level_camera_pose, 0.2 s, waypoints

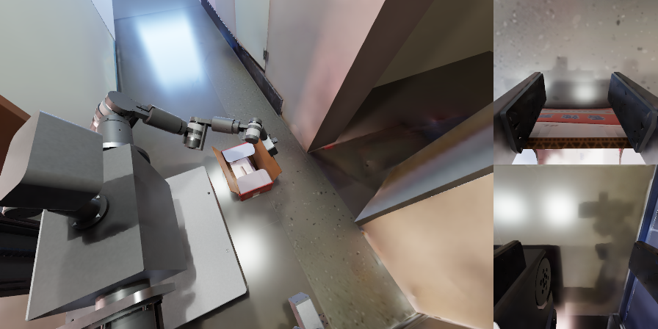R 163 713 -142, 0 100 0, 37 0 -93, 86. L 142 875 603, 36 92 15, 39 -1 -92, 50. Camera 1072, -1 87 50, 100 1 0
R541678215500600500537500407086 L535719401536592515539499408050

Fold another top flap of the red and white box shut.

L533717400535593515540500408050
